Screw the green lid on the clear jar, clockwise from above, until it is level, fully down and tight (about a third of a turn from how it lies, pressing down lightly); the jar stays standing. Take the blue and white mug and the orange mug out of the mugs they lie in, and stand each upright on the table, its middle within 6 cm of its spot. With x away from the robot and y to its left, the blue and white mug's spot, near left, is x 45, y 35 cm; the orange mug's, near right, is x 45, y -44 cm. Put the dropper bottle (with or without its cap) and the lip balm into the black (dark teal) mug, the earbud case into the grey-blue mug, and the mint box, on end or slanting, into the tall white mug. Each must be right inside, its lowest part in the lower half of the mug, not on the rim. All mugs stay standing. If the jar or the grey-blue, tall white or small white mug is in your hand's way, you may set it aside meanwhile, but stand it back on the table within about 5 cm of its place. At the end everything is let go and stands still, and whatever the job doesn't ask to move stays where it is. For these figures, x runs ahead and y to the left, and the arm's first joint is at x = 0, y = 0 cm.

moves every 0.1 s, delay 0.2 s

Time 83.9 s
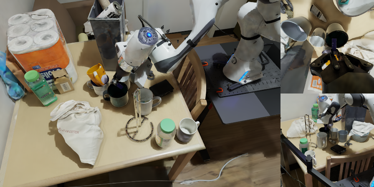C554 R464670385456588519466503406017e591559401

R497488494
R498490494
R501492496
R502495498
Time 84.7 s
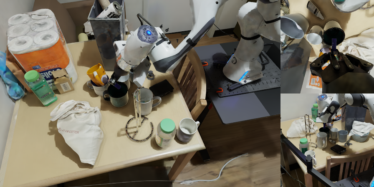C554 R462667383453587517467501405017e591559401

R504502501
R503502501
R502501501
hold
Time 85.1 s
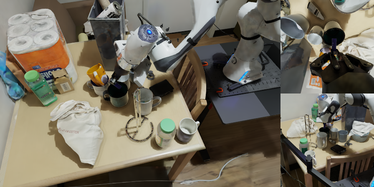C554 R462667383454587517467501405017e592558402

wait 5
R501508499
R502517498
R504530497
R504541496
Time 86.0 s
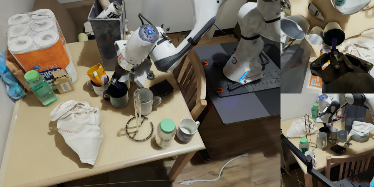C554 R463668383454587516468501405017e592558402

R503543496
R501541496
R498534496
R497527497502502502490
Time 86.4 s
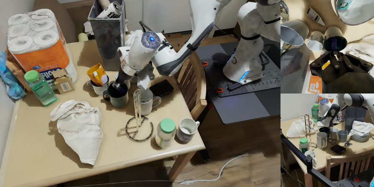C554 R466677383455588515469500405017e590560400

R495517499502502502490
R494510499502502502490
R493505500502502502490
R493502500501502502490
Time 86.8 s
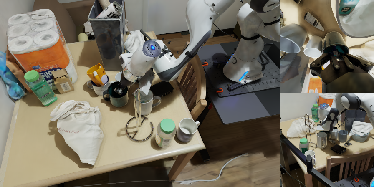C554 R467684382455588515469501405017e588564398

R493502500501502502514
R493502500501502502512
R493502500502502502512
R494503499
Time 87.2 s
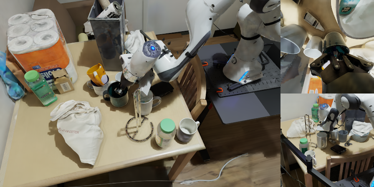C554 R467685382455588515469500405021e587564397

R495502499
R497502500
R498500501
R499499502
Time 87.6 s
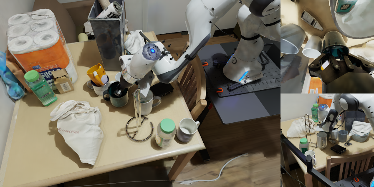C554 R466685382454587517467501406029e587565396

R501498501
R502499501
R502499501
R502499501
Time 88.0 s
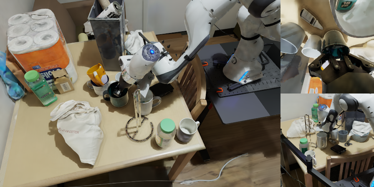C554 R465685382454587518467502406029e587566395

R502499501
R502499501
R502499501
R502499501
R502499501
R502499501
R502499501
R502499500
R502499500
R502499499
R502500499
R502500499
R502501499
R502501499
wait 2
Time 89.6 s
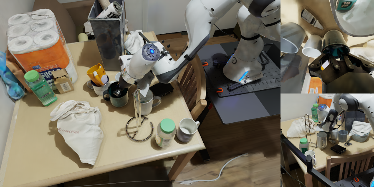C554 R465685382454587518467502406029e587566395

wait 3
R500491500
R500483500
R501468501500498499500
R503456502501497499500
R513452508504489494500
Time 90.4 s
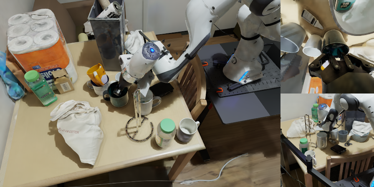C554 R465683382454587517467501406029e588564397

R522452514507482489500
R534456521511473484500
R541459526512467480500
R547472525513464478500
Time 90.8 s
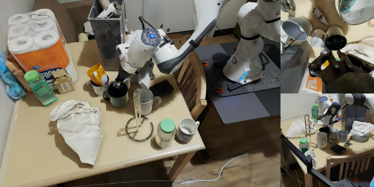C554 R468670384457589518478508403029e593557403

R551483522513462477500
R554503517513461477505
R555519514513461476505
R551536509510468480500
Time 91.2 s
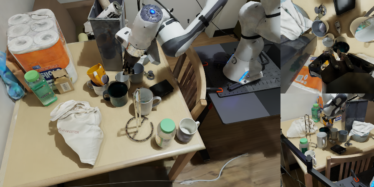C554 R481660393470594519516525405030e601549413

R545547505508474483500
R534557501504484490508
R525563499502491494508
R511562498500495499505
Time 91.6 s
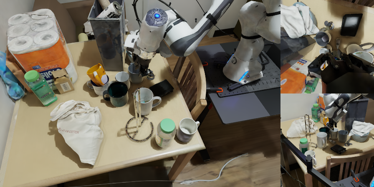C554 R497668397483596523551529419036e604547415

R501561499
R494550500
R489539501
R487525502499502502500
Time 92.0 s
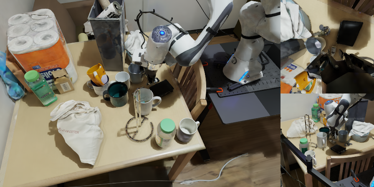C554 R505684396487596523558527423043e601549413

R486515502499502503500
R486508501499502503500
R486506500500502503500
R486506500500502503500
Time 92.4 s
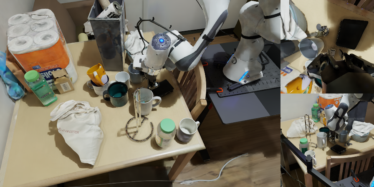C554 R505690397487596523559526423043e597551411

R486506500500502503500
R488506500500502503500
R491506499
R495504498
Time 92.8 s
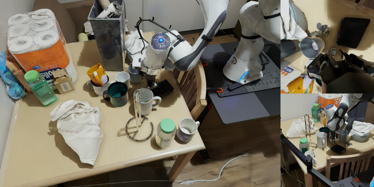C554 R503691397486596523557527422043e597552411

R498502498
hold
R500498500
R501498501
